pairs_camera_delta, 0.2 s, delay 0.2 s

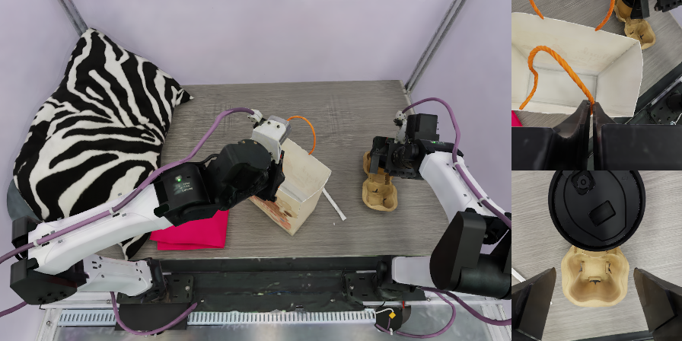R 387 1 842, 11 0 99, 99 13 -10, 86. L 53 10 617, 60 -31 73, 78 40 -48, 3. Camera 856, -3 -50 -87

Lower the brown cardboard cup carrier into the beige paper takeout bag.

R: position x=+0 y=+1 z=+0 rotation rx=+0.0 ry=-0.1 rz=-0.1 grip=+1 | L: position x=-6 y=+4 z=-1 rotation rx=+6.0 ry=+4.0 rz=-3.2 grip=-3
